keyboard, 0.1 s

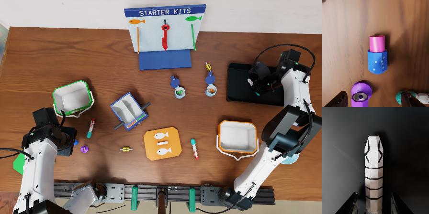R 432 851 308, -8 99 14, 89 1 47, 25. L -368 792 57, -17 98 2, 13 1 99, 45. Camera 874, 0 97 25, 100 0 0

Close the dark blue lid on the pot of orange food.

R> d1 r7
